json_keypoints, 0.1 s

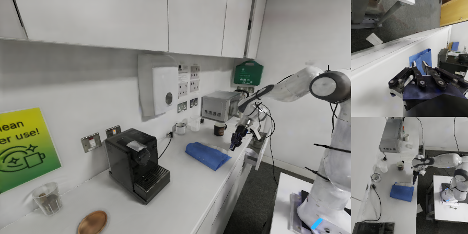R 449 -62 59, 11 74 -67, 20 64 74, 25. Camera 228 786 590, 60 -72 -36, -77 -64 -1
{"arm": {"points": [435.1, -150.4, 138.8, 444.1, -76.2, 42.3, 453.1, -47.6, 75.5]}}

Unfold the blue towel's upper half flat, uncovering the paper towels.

{"arm": {"points": [439.1, -154.3, 130.0, 450.3, -75.5, 37.5, 459.0, -48.8, 71.9]}}
